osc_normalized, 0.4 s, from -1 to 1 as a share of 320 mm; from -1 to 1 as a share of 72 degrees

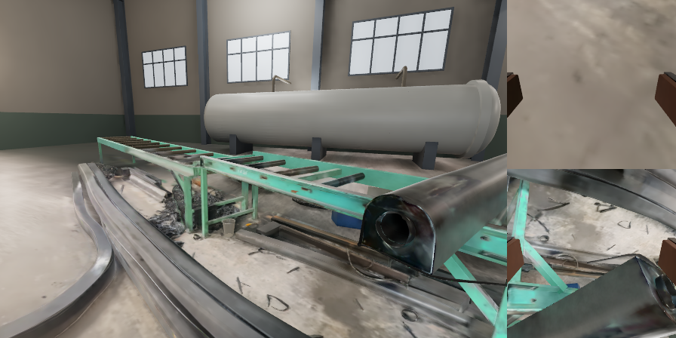R 319 -434 851, 56 6 -82, 17 97 18, 74. L 634 470 173, 74 2 -67, 1 -100 -1, 74. Base. Head 0 12. Camera 112 0 1039, 98 0 -20, 0 -100 1

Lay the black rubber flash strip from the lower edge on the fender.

[0.000, 0.000, 0.000, 0.000, 0.000, 0.000, -1.00, 0.000, 0.000, 0.000, 0.000, 0.000, 0.000, -1.00, 0.056, 0.028, 0.030, 0.000, 0.000]
